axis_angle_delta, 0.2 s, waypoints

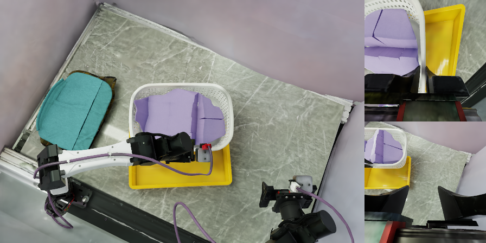R 295 -358 260, 81 39 -44, 43 -90 -2, 86. L 290 -41 162, 41 -40 -82, -88 -41 -24, 13. Camera 87 -132 1241, 26 12 -96, 41 -91 0

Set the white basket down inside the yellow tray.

right position: 0.0 0.0 -0.1; rotation: 0.52 0.37 -0.77 0.5
left position: -5.5 -2.3 0.9; rotation: -0.22 -0.62 0.75 2.6; gripper: 0.0
